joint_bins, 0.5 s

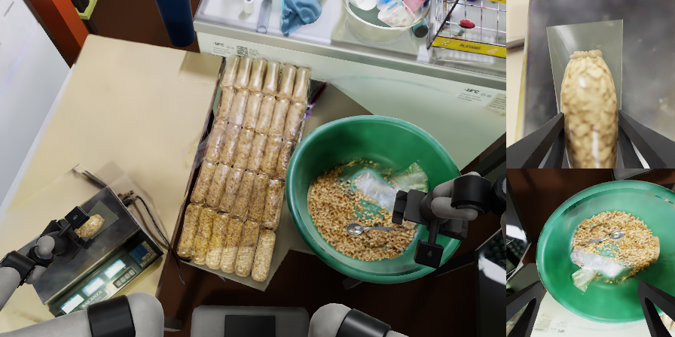R joints -38 114 -19 -116 5 -75 -79, 296 -373 396, -2 -8 -100, 28 96 -8, 90. L joints -23 109 -54 -109 47 -4 -24, 320 458 146, 45 -21 -87, -64 -75 -15, 45. Camera 58 -38 1216, 40 2 -92, 3 -100 -2

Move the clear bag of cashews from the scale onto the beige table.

128 128 128 128 128 128 128 253 128 128 128 128 128 128 128 190
